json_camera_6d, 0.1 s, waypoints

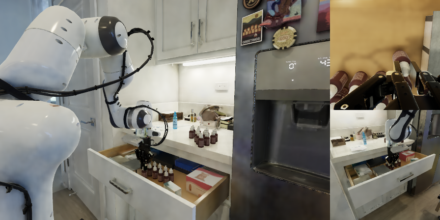R -111 300 913, -1 100 9, -72 -7 69, 19. Camera 278, 0 -99 -12
{"arm": {"position": [-0.111, 0.300, 0.913], "rotation": [-0.697, 0.055, -0.715, -0.717, -0.073, 0.693], "gripper": 0.019}}

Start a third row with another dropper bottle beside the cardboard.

{"arm": {"position": [-0.110, 0.301, 0.921], "rotation": [-0.692, 0.082, -0.717, -0.722, -0.079, 0.688], "gripper": 0.000}}
